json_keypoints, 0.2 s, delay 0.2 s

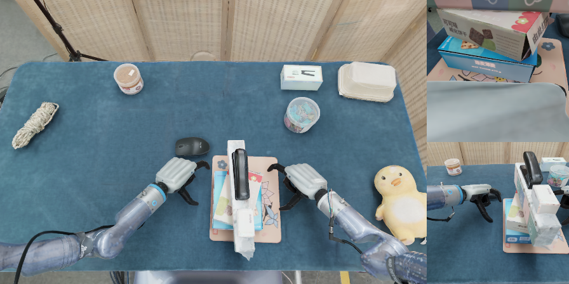R 394 -204 29, -21 79 -58, 97 24 -3, 104, tips -34 66 138, -40 155 144, -43 71 94, -50 77 71, -59 81 52. L 400 21 34, -19 -60 -77, 96 -27 -2, 98, tips -12 68 141, -5 153 151, 13 75 101, 26 80 83, 41 83 71. Camera 230 -24 836, 36 1 -93, 2 -100 -1
{"right": {"points": [419.5, -298.1, 98.7, 333.7, -218.6, 31.2, 454.0, -188.7, 27.3], "thumb": [-34.0, 65.8, 138.2], "index": [-39.6, 155.4, 144.2], "middle": [-43.5, 71.0, 94.0], "ring": [-50.2, 77.3, 70.8], "little": [-59.0, 80.9, 52.3]}, "left": {"points": [422.5, 93.4, 126.9, 456.5, 4.7, 32.6, 342.6, 37.0, 35.5], "thumb": [-12.4, 67.5, 140.9], "index": [-4.9, 152.7, 150.9], "middle": [13.1, 74.6, 101.4], "ring": [26.0, 80.1, 83.0], "little": [41.4, 82.6, 70.9]}}

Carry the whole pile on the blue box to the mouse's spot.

{"right": {"points": [421.1, -294.6, 95.8, 335.4, -214.6, 28.8, 455.7, -184.8, 25.2]}, "left": {"points": [422.5, 90.8, 123.1, 459.3, -0.3, 30.4, 339.8, 33.5, 33.0], "index": [-4.8, 152.7, 150.9]}}
